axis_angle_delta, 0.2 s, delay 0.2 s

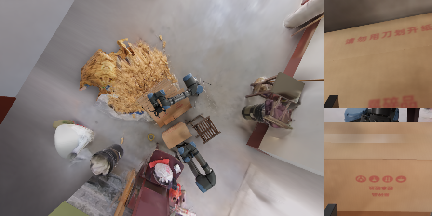R 523 -41 488, -51 71 -48, 81 59 1, 87. L 222 340 207, 11 -42 -90, 92 38 -6, 88. Camera 536 -86 1701, 0 -4 -100, -100 -8 0

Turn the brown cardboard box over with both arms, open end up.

right position: 0.0 0.0 0.0; rotation: 0.88 0.16 0.44 0.1
left position: 0.1 -1.1 -3.9; rotation: -0.83 0.15 0.53 4.2
